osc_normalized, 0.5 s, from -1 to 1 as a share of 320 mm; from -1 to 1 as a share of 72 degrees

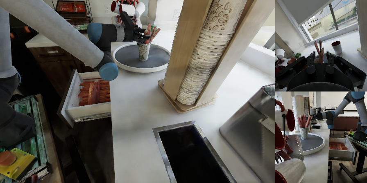R 732 -29 215, 99 -6 -15, -12 -90 -43, 42. Camera 271 -527 403, 47 56 -68, 78 -63 2

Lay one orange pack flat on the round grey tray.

[-0.001, 0.000, 0.003, 0.001, 0.000, 0.003, 0.01]
